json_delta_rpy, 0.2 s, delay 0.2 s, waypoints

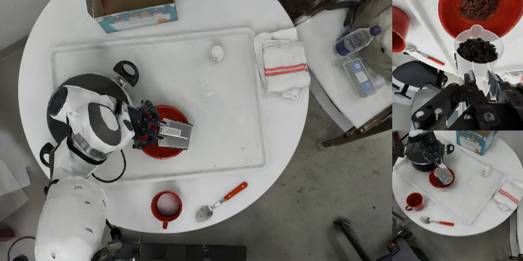R 560 22 189, -11 -62 -78, 99 -13 -3, 24. Camera 456 -77 1485, 8 1 -100, 4 -100 0

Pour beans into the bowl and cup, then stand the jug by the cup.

{"arm": {"position": {"x": 6.5, "y": 8.1, "z": -2.9}, "rotation": {"roll": -7.6, "pitch": 1.0, "yaw": -0.4}, "grip": 0.00}}
